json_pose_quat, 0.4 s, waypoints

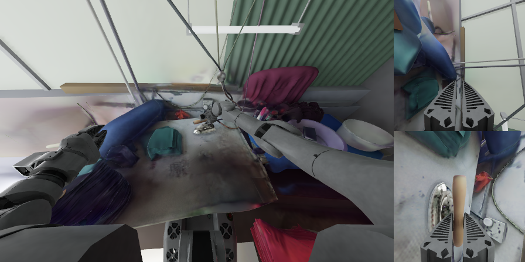R 764 -50 109, 55 19 -82, 76 29 58, 33. L 364 412 425, 92 24 -31, 32 0 95, 17. Base. Head 0 47. Camera 59 25 754, 67 0 -74, 0 -100 0
{"right": {"position": [0.764, -0.050, 0.109], "rotation": [0.177, 0.543, 0.783, 0.247], "gripper": 0.033}, "left": {"position": [0.364, 0.412, 0.425], "rotation": [0.339, 0.518, 0.620, 0.481], "gripper": 0.017}, "base": [0.000, 0.000, 0.000], "head": [0.000, 0.827]}

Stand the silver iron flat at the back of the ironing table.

{"right": {"position": [0.766, -0.046, 0.097], "rotation": [0.177, 0.541, 0.783, 0.249], "gripper": 0.000}, "left": {"position": [0.364, 0.412, 0.426], "rotation": [0.340, 0.518, 0.619, 0.482], "gripper": 0.018}, "head": [0.000, 0.824]}
